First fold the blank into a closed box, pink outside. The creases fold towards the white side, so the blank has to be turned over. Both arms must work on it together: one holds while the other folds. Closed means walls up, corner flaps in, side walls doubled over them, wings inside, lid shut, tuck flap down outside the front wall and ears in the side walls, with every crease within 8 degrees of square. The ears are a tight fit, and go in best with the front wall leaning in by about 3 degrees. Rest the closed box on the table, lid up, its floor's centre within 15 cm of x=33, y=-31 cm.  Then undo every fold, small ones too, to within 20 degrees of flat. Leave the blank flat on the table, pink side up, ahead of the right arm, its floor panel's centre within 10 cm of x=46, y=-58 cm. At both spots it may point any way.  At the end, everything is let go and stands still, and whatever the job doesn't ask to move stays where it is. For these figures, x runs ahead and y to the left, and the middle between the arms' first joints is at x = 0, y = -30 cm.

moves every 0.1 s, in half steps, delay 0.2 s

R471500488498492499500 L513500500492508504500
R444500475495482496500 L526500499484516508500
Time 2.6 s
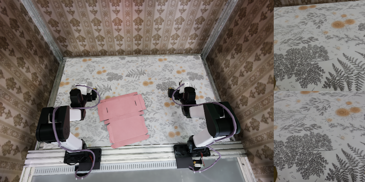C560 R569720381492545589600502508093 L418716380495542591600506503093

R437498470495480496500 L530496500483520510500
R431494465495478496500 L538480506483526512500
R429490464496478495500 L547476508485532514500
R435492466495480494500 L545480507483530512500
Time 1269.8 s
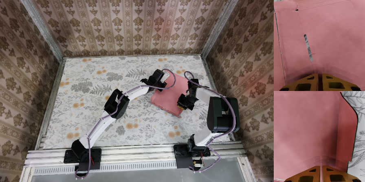C560 R572733352480598510584522450000 L551735404555567550568498427000

R536486485490494477500 L459516524498488509500
R528490493493494480500 L459516524498488509500
R521498496493494482500 L459518524498488509500
R517502498492496481500 L459516524498488509500
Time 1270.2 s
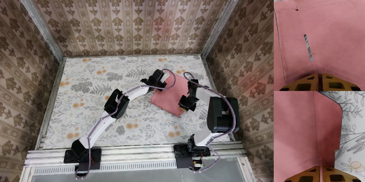C560 R575733349487599506585514449000 L551735404555567550568498427000

R514506498492496481500 L461516525498488509500
R512506501493496482500 L459516524498488509500
R512506504495498484500 L459516524498488509500
R512506504495500486500 L459516524498488509500
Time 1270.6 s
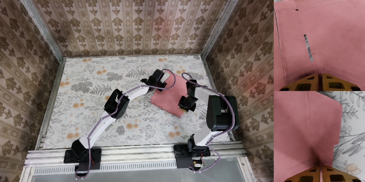C560 R575734349492600502586508450000 L551735404555567550568498427000

R512504504497500488500 L459516524498488509500
R512504504496500489500 L459516524498488509500
R512504504497500490500 L459518524498488509500
R512504504497500490500 L459518524498488509500
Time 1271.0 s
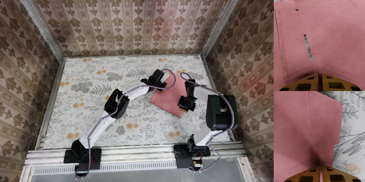C560 R575734349495600501587505450000 L551735404555567550568498427000

R513504502497500490500 L459516524498488509500
R513504502497500490500 L459516524498488509500
R512504504497500490500 L459518524498488509500
R511488506499500492500 L459518524498488509500
R511472506499500492500 L459516524498488509500
R510458507499500492500 L459518524498488509500
R509444504499500492500 L459518524498488509500
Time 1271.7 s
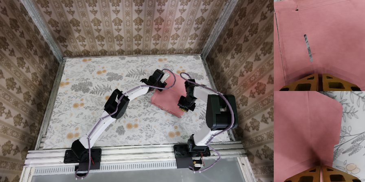C560 R575734349495600501586505450000 L551735404555567550568498427000

R507434500497500490500 L459516524498488509500
R506428495497500490500 L459518524498488509500
R509440492499500492500 L459518524498488509500
R512454491499500492500 L459516524498488509500
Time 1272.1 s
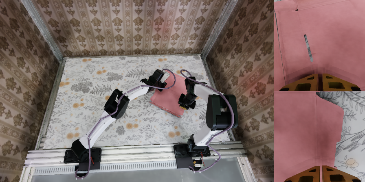C560 R575729351495600500587505450000 L551735404555567550568498427000

R488466483499500494500 L459516524498488509500
R464470481502500497500 L459518524498488509500
R447468480507500500500 L461516525498488509500
R450470477506502502500 L459516524498488509500
